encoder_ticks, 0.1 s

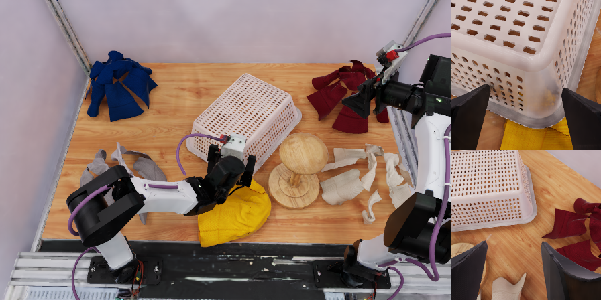R joints -18 84 82 -36 -57 -33, 390 -293 289, 66 66 -34, 70 -71 -1, 60. L joints -57 96 42 24 -36 -18, 301 10 77, 87 -27 -41, -30 -96 0, 80. Camera -170 13 951, 51 3 -86, 2 -100 -2
1848,3009,2981,1634,1404,1668,60,1400,3135,2525,2320,1643,1843,80

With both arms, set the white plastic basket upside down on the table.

1848,3009,2981,1634,1404,1668,60,1455,3178,2557,2348,1687,1875,79
